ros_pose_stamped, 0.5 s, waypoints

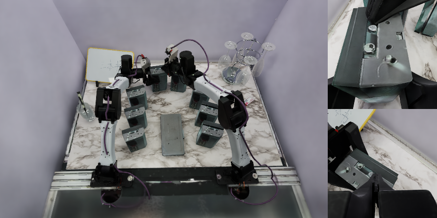R 559 47 184, 67 70 -26, 72 -69 -1, 3. L 554 83 111, 17 -98 -14, -98 -17 1, 59. Camera -146 61 940, 50 -1 -87, -2 -100 1
right_pose: {position: {x: 0.5592, y: 0.0471, z: 0.1844}, orientation: {x: -0.731, y: -0.310, z: -0.558, w: 0.241}}
right_gripper: {position: 0.0027}
left_pose: {position: {x: 0.5538, y: 0.0829, z: 0.1114}, orientation: {x: 0.581, y: -0.482, z: 0.499, w: 0.425}}
left_gripper: {position: 0.0591}

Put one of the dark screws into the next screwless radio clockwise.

right_pose: {position: {x: 0.5583, y: 0.0474, z: 0.1867}, orientation: {x: -0.730, y: -0.308, z: -0.560, w: 0.241}}
right_gripper: {position: 0.0142}
left_pose: {position: {x: 0.5541, y: 0.0834, z: 0.1115}, orientation: {x: 0.585, y: -0.481, z: 0.499, w: 0.422}}
left_gripper: {position: 0.0482}
